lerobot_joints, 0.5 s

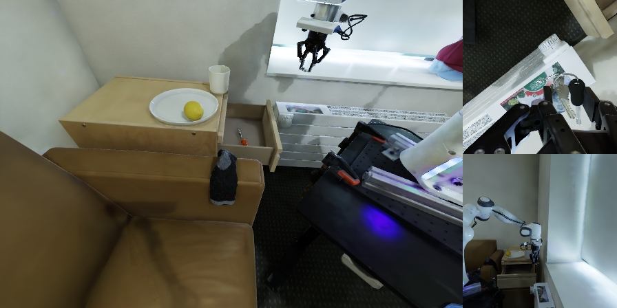R joints 38 54 -67 -117 64 122 17, 515 -239 149, 0 3 -100, 99 11 0, 39. Camera 155 574 423, 48 -50 -72, -68 -73 6
{"j1.pos": 37.6, "j2.pos": 54.1, "j3.pos": -67.5, "j4.pos": -117.4, "j5.pos": 64.4, "j6.pos": 122.0, "j7.pos": 17.3, "grip.pos": 44}

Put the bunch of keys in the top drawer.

{"j1.pos": 47.2, "j2.pos": 50.9, "j3.pos": -66.4, "j4.pos": -121.6, "j5.pos": 66.7, "j6.pos": 127.1, "j7.pos": 10.6, "grip.pos": 0}
